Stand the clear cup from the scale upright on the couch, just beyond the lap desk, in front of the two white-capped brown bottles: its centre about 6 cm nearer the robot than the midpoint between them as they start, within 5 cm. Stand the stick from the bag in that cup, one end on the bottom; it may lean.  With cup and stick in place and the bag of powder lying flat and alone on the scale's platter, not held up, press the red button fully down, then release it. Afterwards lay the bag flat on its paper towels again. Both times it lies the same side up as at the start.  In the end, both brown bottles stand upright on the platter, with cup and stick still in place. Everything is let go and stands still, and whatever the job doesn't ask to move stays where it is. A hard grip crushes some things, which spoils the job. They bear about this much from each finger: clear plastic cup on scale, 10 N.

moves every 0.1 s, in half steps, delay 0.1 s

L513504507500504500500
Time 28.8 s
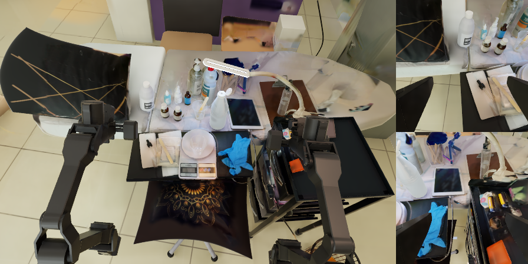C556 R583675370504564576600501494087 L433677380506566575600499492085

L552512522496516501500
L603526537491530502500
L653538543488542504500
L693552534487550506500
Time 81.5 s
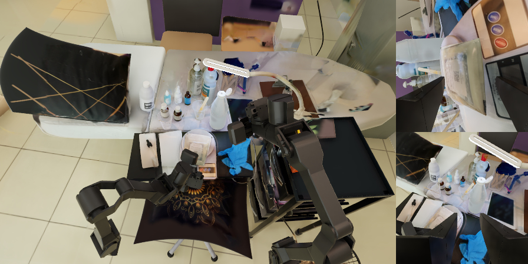C556 R540653371465556575590499543026 L501729370540547579479588458058

L491498508503498500506
L499498511502500499506
L501496514
L500498513
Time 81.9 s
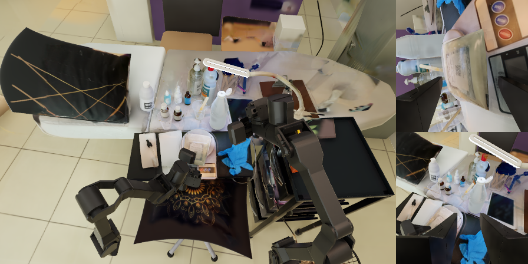C556 R540653371465556575590499543026 L499729372539546580480589459064

L502496512503500500500
L500498510
L502498509
L502498509502500499500
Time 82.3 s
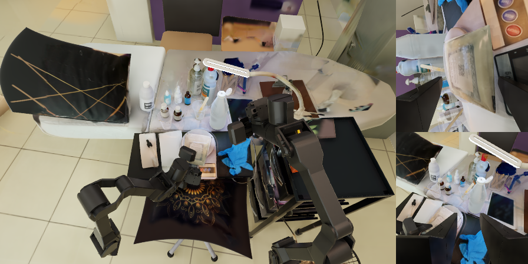C556 R540653371465556575590499543026 L499728374540545580480589460064

L502500509
L500500510
L500498510
L499498508502500499500
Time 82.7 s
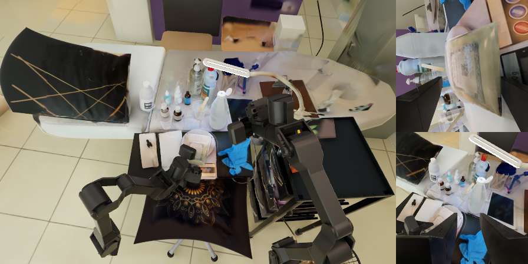C556 R540653371465556575590499543026 L499728376540544580480590460064

L501498507
L504498507
L502498509
L501500507
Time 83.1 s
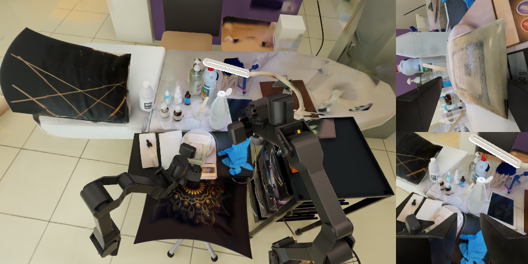C556 R540653371465556575590499543026 L500728378540543581481590461064

L500500503
hold
hold
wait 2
L499476498504498492482
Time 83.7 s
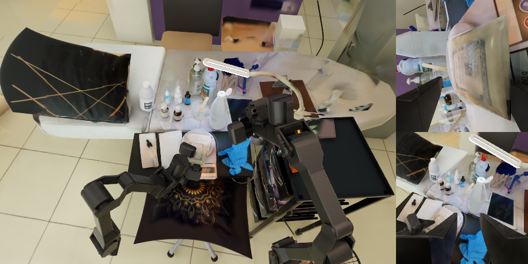C556 R540653371465556575590499543026 L500728379540544581481590461064

L499452496504494486482
L496456498505492483473
L496472501503494482488
L496490501502498490464
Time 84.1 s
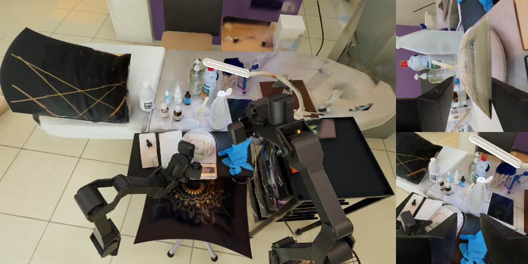C556 R540653371465556575590499543026 L500722378540539583488592463037

L500496500500498497483
L500500500500500500488
L500500500500500500490
L497500500500500500490
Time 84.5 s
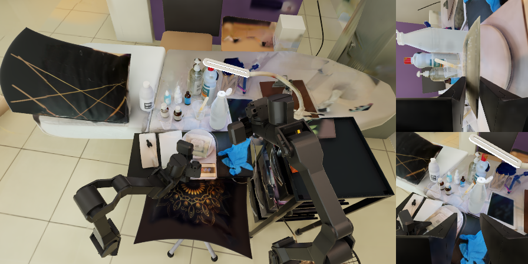C556 R540653371465556575590499543026 L500720378541536584493593463011

L500500500500500500490
L494474499
L494446499
L496458501
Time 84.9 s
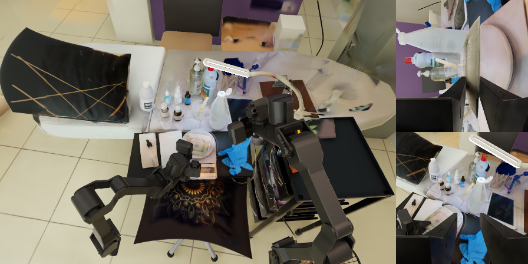C556 R540653371465556575590499543026 L499717378541537584493593463011

L500484500
hold
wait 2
L461506506500492500490
L378520509499478498490
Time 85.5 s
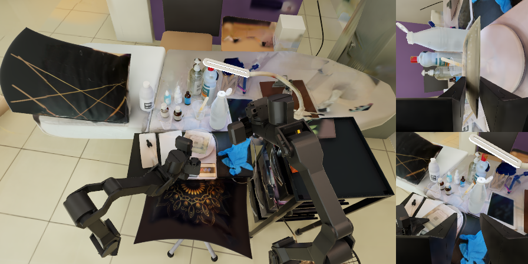C556 R540653371465556575590499543026 L499714378541536584493593463011

L316532503500466497490
L340530494500470500490
L427514493500486500490
L487500497
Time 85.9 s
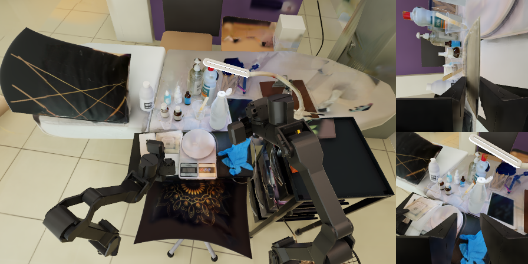C556 R540653371465556575590499543026 L470718379524536590501593463011

L503498500
L500500500
hold
hold
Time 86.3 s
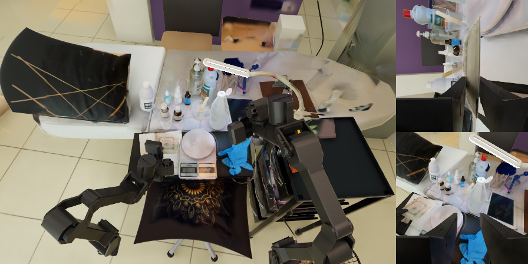C556 R540653371465556575590499543026 L469718378524536590501593463011

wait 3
L500510500
L500524500
L500530500
L500530500
L502530499
